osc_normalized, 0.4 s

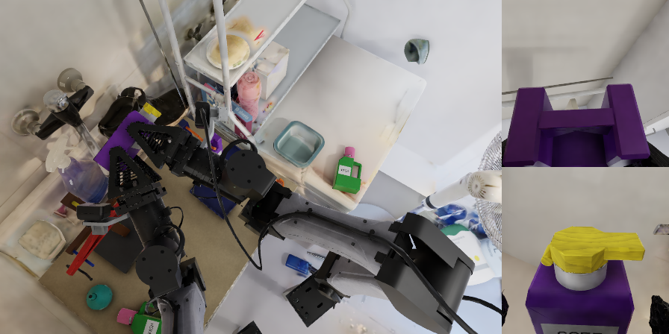R 383 23 515, 85 47 24, 34 -15 -93, 93. L 377 69 501, 90 -16 40, -38 15 91, 57. Camera 71 30 987, 32 -23 -92, -58 -81 0

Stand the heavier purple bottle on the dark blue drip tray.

[0.011, 0.010, 0.006, 0.014, 0.011, 0.016, -1.00, 0.002, -0.002, -0.004, -0.007, 0.004, 0.004, 0.65]
